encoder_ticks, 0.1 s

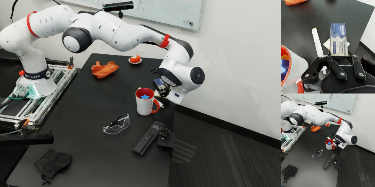R joints -10 67 4 -52 26 89 43, 672 50 44, -37 56 -74, 84 55 0, 51. Camera 725 -924 819, -15 76 -63, 98 19 0
1938,2806,2096,1460,2349,3055,2540,51

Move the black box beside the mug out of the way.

1936,2828,2097,1490,2350,3043,2545,11
